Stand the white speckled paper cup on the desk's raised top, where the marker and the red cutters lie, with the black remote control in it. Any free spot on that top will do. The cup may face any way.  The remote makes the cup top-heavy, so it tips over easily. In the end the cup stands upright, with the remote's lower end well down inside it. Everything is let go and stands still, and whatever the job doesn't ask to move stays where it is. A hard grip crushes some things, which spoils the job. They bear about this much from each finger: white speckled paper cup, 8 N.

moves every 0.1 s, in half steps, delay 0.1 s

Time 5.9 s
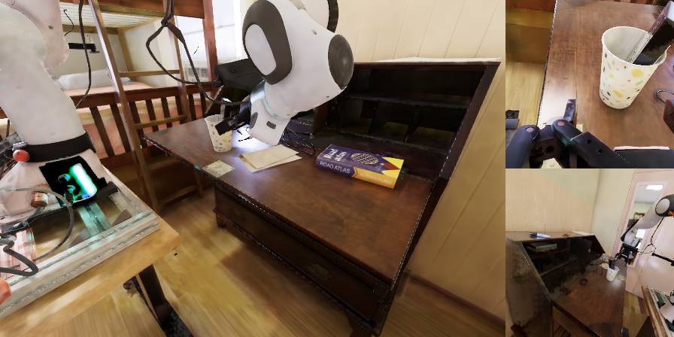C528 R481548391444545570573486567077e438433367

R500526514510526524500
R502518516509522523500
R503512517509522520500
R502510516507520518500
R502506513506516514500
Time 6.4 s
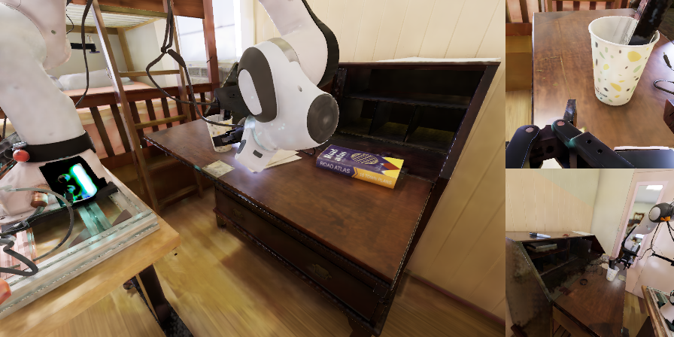C528 R480555392450534580583493555077e445440366

R502504513506514514500
R502502513506516514500
R500504514506516514500
R500504511507516513500
R502500510506512511500
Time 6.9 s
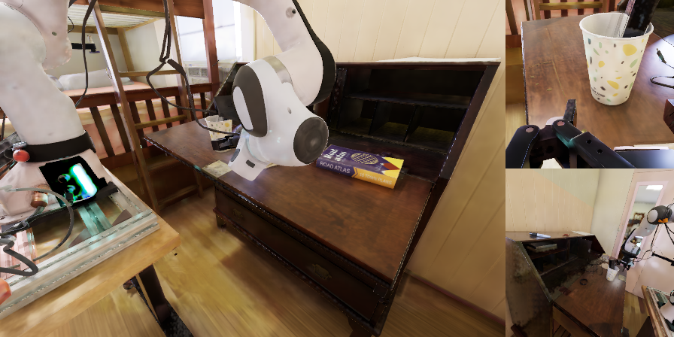C528 R480558394454529584587498549077e447442366

R501496507504508507500
R504492507503506506500
R504488507503506506500
R504488507503506506500
R504488507503506503500
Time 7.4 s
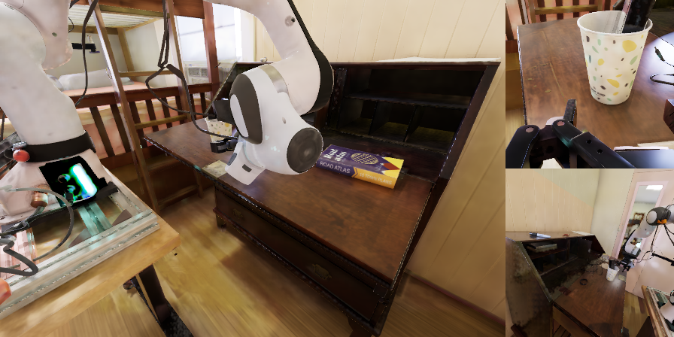C528 R480559394456527585589499546077e448444365

R504490504
R501492501
R499492501
R499494501
R499494501
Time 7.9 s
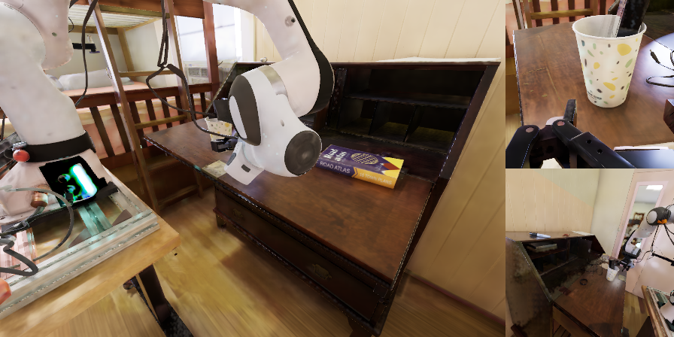C528 R480558395457526587590500544077e448444365

R499494501
R499496501
hold
hold
hold
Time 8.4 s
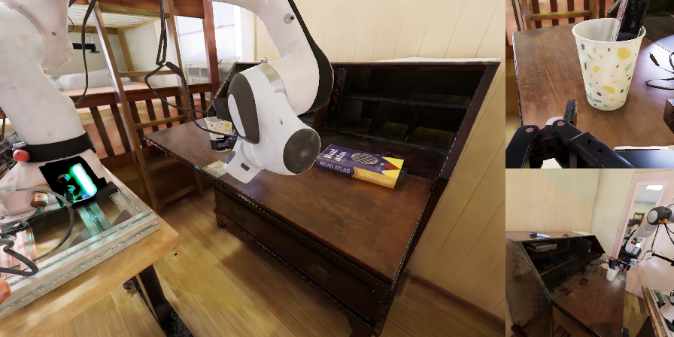C528 R480557395457525587590500544077e448443365

hold
R501504499
R501504499
R501504499
R501504499
R501504499
R501504499
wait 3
R493504513499498501505
R489508526499498501505
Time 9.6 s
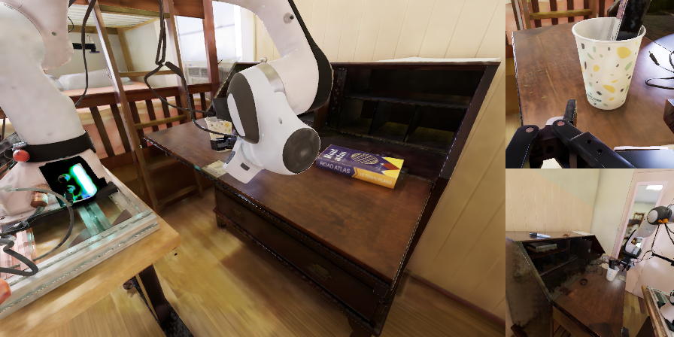C528 R480558395458526587590500544077e447443365

R478516548
R467522565
R461522577
R458518580
R463508573
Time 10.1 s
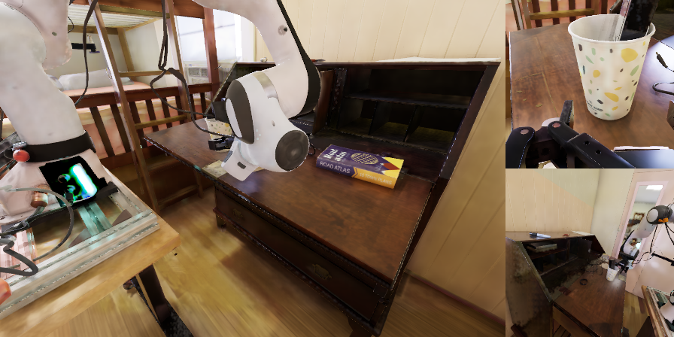C528 R476561404456526586589501545082e447443368

R468502561
R472496548
R478494540
R481494534
R482494533
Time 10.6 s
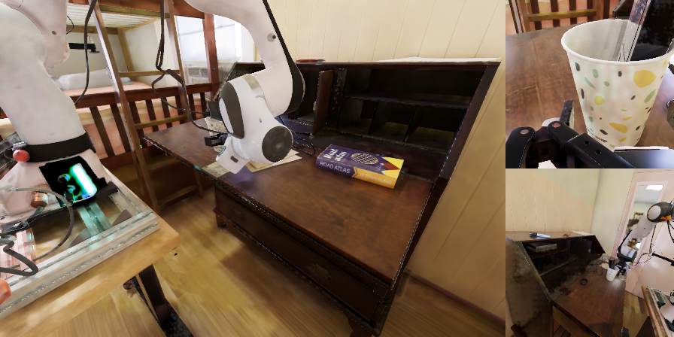C528 R471563414456526586589502546082e445441372

R482494533
R481492534
R485490530504502499500
R486486526506502500500
R490484518510502501500
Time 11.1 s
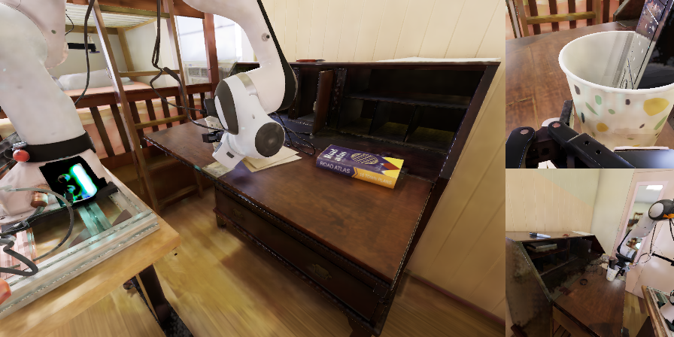C528 R468562420456525586589501545082e443439373

R493480513511502503500
R494476509513502504500
R497474506516502504500
R497472503517502505500
R500474500517502505500
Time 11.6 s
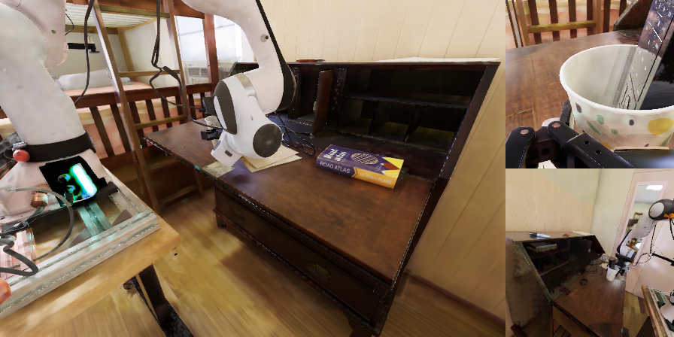C528 R467559421455521587589501546082e443439373

R501474499517502505500
R503476500517502505500
R503478500517502505500
R503480500520502505500
R503476500517502505500
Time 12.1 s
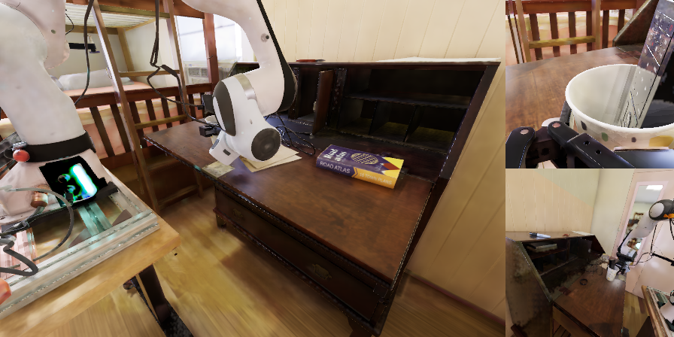C528 R466555422455514588589502545082e444439372

R506474500514500503500
R508466500513500501500
R508458500510500501500
R508446500508500500500
R507434499507500499500
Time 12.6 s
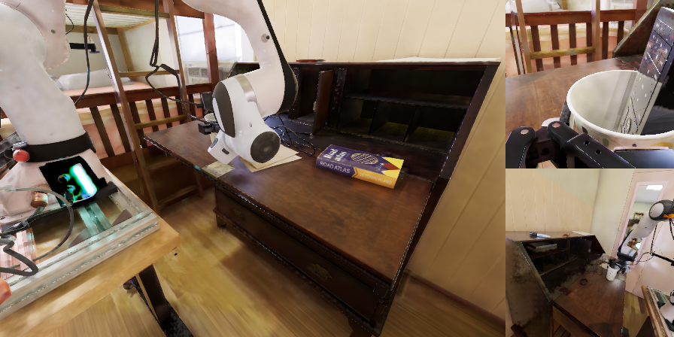C528 R466551422455509589589502545082e443439371

R506442497
R501454496
R496468493
R491478492
R494486492
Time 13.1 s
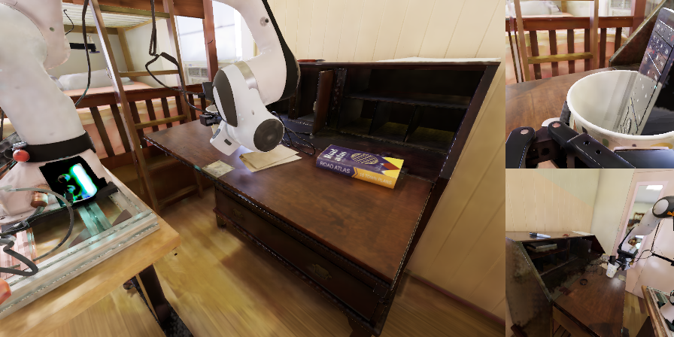C528 R467545422456508589589500545082e440436370

R496492493
R499496496
hold
hold
hold
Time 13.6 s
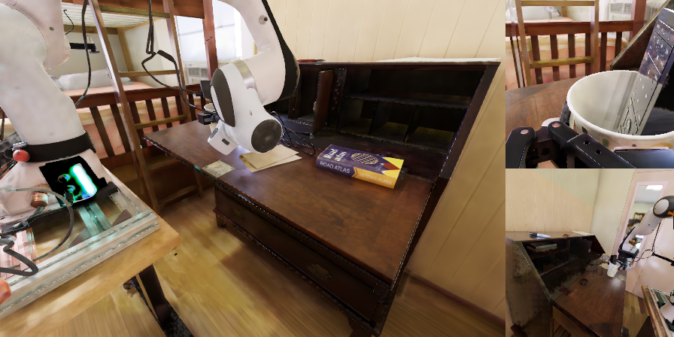C528 R467543421456507589590500545082e440435369

hold
R506490508
R510478515
R519456529499504499500
R526438545497506500500
R536414566496510499500
R542398583494512500500
R548392594493516499500
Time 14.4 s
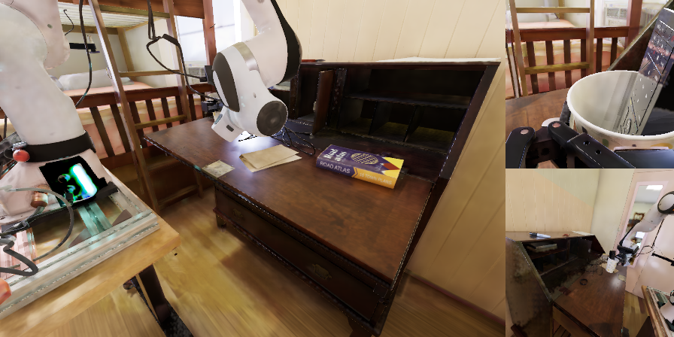C528 R471534426457507590590499543082e434430369

R551390600491520497500
R552394604491524497500
R554398605492524500500
R556402605492526500500
R559408608493528501500
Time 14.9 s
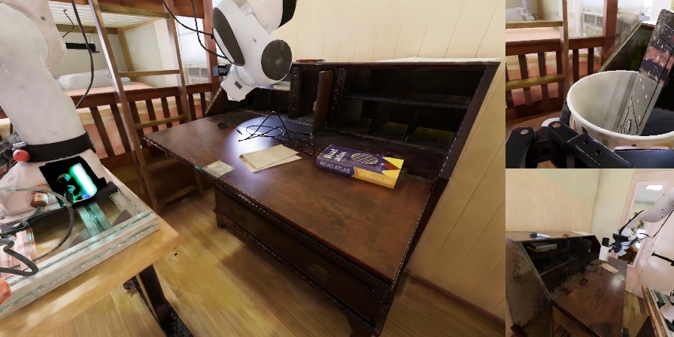C528 R480512443466510593594499535082e420421369

R563412610493530501500
R568416614493530501500
R572420618494530500500
R578422621496530501500
R573436614496526501500
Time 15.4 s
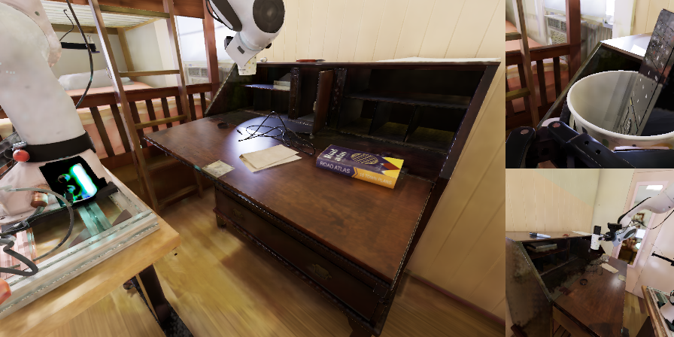C528 R491495462481513597598499519082e409417369

R569450604497524503500
R566460595499524504500
R555476570500518503500
R555482573500518503500
R560484579500520503500
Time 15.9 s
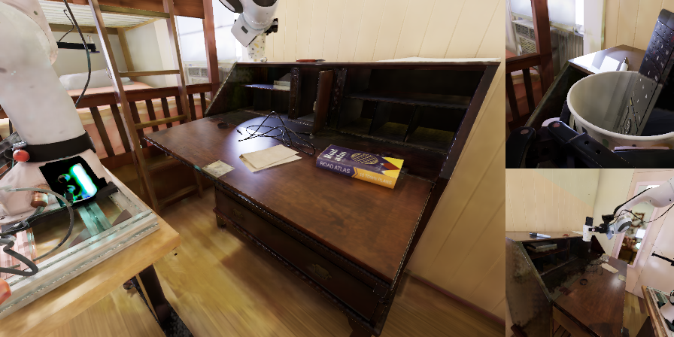C528 R499483477493515599600499507082e406416372

R568482591500522503500
R556492580499516504500
R556494586500516506500
R563496590500520506500
R572494598501522504500
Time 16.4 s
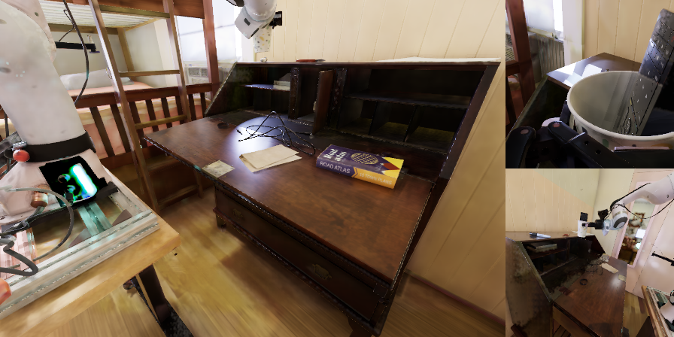C528 R506478488503515599600498497082e408417375

R558502584500518503500
R559504588500518503500
R565506591501520504500
R572504601501524504500
R558510587500518506500
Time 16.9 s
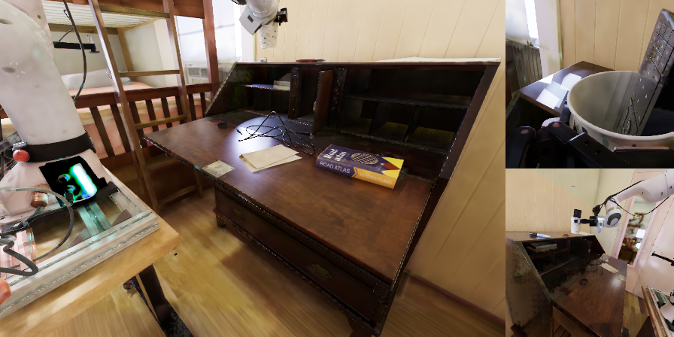C528 R514474500513515598599498487082e411420380

R559514591500520506500
R563516595500522506500
R572516604501524504500
R558520590501518504500
R560526593501520504500
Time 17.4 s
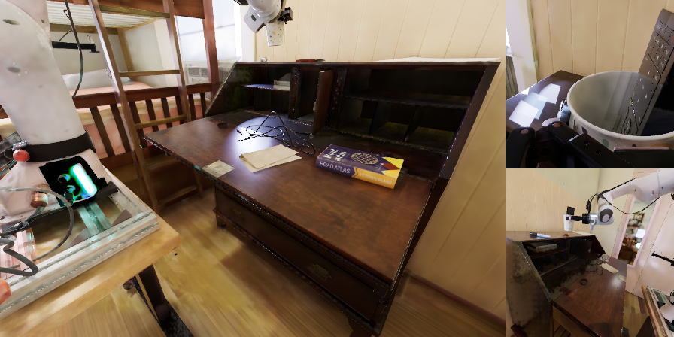C528 R521472512524515596597498476082e416424388

R565530594501522504500
R568532600501524504500
R555532587500520503500
R550540583500516503500
R548546574500514503500
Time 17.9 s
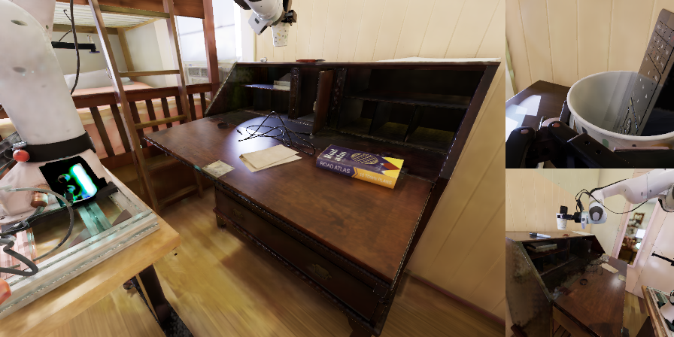C528 R529472524533515593594498467082e421431397

R545546569501512504500
R540546562501512504500
R533544555501510504500
R527544546501510504500
R522542541501508504500
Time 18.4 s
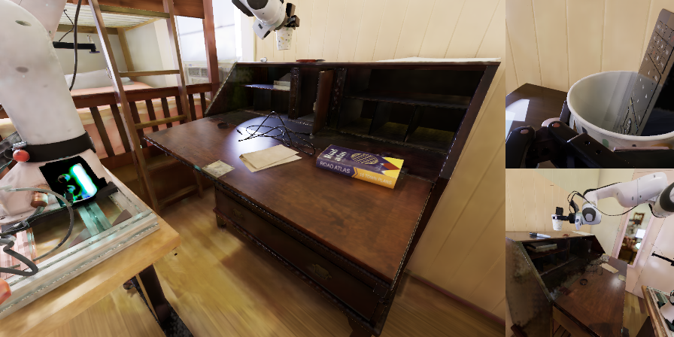C528 R534475532537515592593498463082e426439404

R520544537501506504500
R517544534501506504500
R516546532501506504500
R515544531501506504500
R512540528499506504500
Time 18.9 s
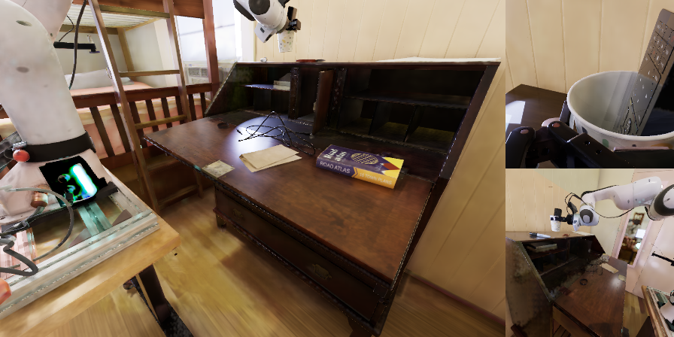C528 R536478535537514592593499462082e428443407

R509536525499506504500
R506534523
R504532521
R503534520
R504534518
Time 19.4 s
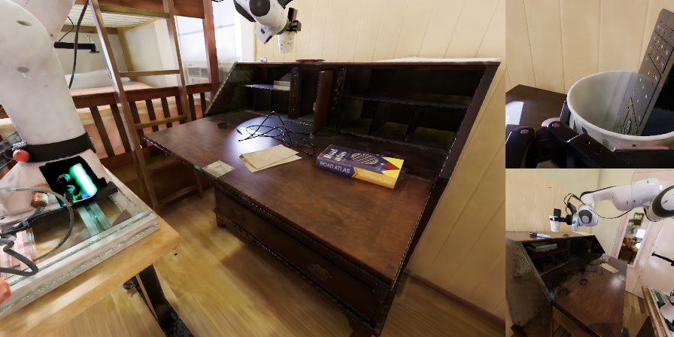C528 R537478536538514591592499462082e428444408

R504532518
R504520513
R504508507
R504498501
R503492497
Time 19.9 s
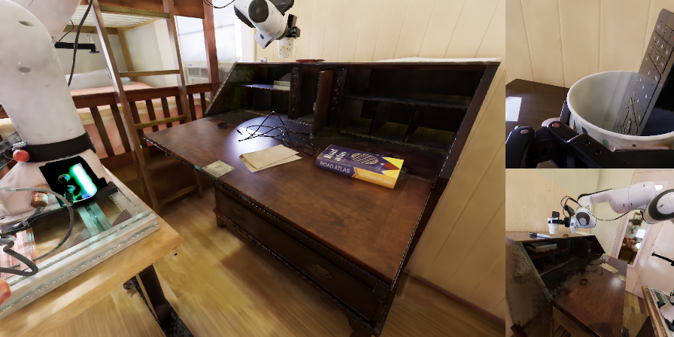C528 R537483538539516591592500460082e429448410

R501494496
R499496496
R499500496
R497502497
R496502496
R494502497
R494502497
R494502497
R494502497
R494502497
R496500499
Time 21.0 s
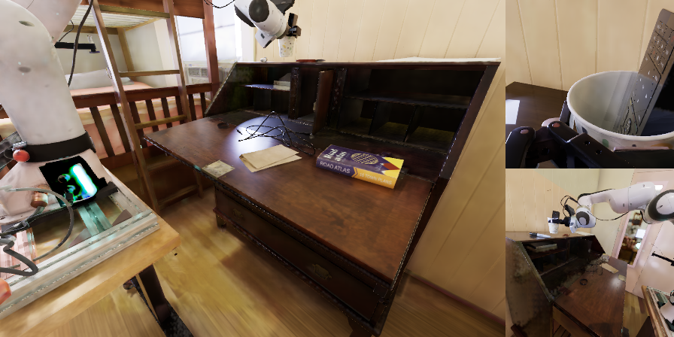C528 R538483538540515590591500460082e429448410

R496500499
R496498499
R497498497
R497496497
R499498499
hold
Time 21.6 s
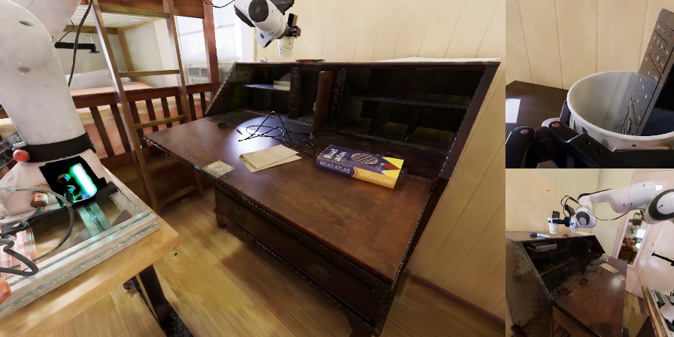C528 R537483538540515590591501460082e429447410

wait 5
R500506500
R500516500
R500522500
R501528501
R504528501
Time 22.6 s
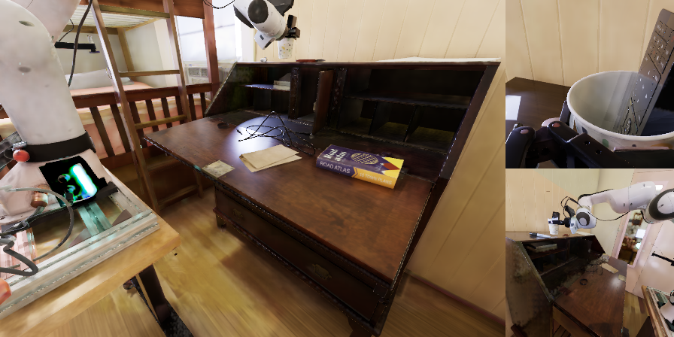C528 R537485538540516590592500460082e429447410

R504530501
R507532501
R507536501
R507542499
R506550500
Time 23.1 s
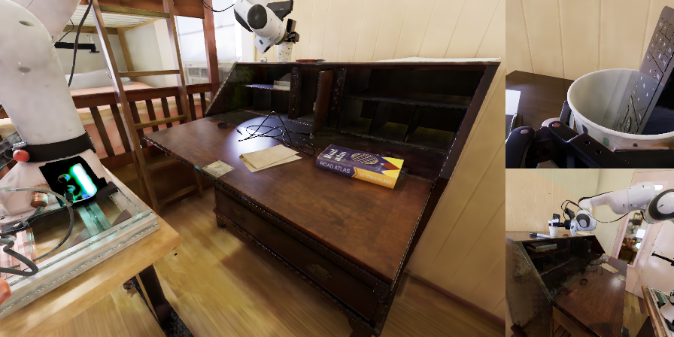C528 R536489537540516590592500460082e429447410

R501548493
R500542489
R497528480
R495516473
R490508468
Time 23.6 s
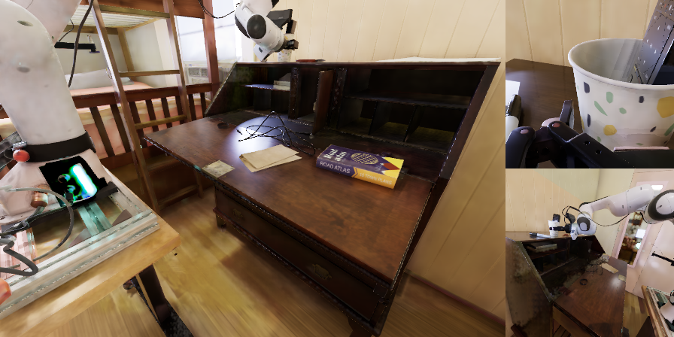C528 R536495536539516591592500460082e430447409

R487500462
R481498456
R477500452
R470496440
R465494430
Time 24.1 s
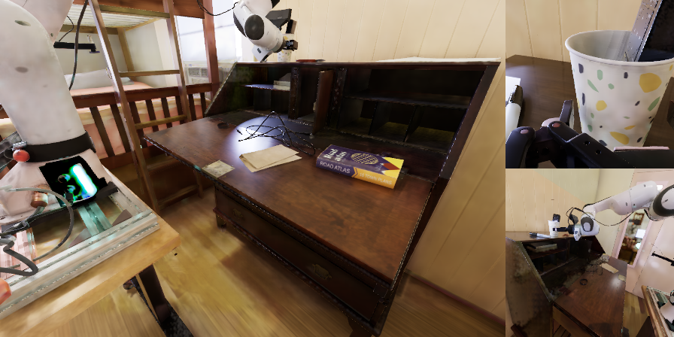C528 R534496529540515590592500460082e428442405

R471494441
R471488444
R471484449
R471484455
R474484461
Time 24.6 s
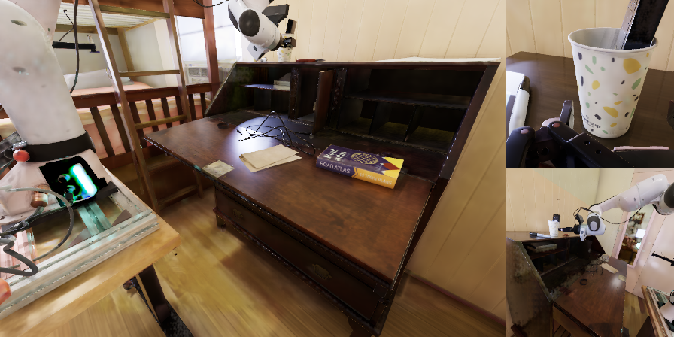C528 R530494520540516590592500460082e424434399

R480488469
R481484468
R481480465
R487482473
R490488482
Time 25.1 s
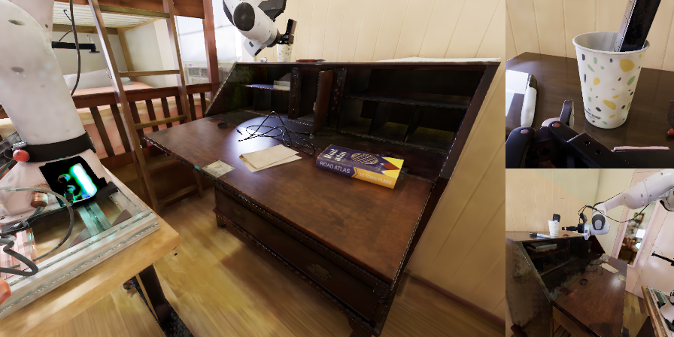C528 R527491513540516590591500460082e421429394

R494494492
hold
hold
hold
hold
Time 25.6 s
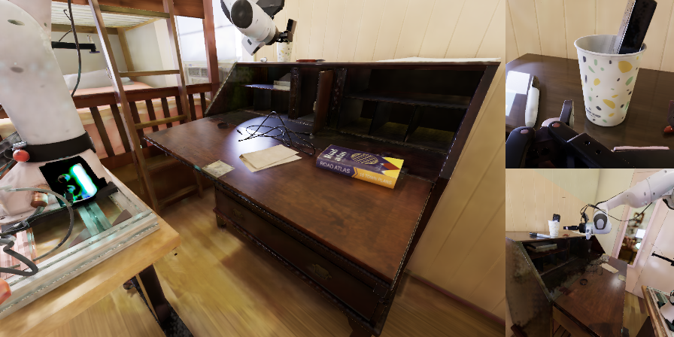C528 R525490512540515590591500460082e419427393

hold
hold
R500500503
hold
hold
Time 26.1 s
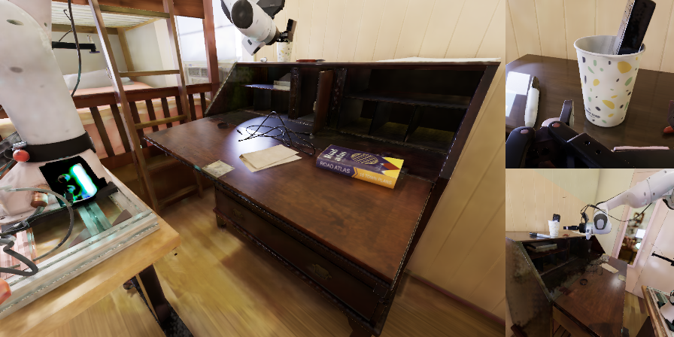C528 R526489511540515591592500460082e419427392

hold
hold
hold
hold
hold
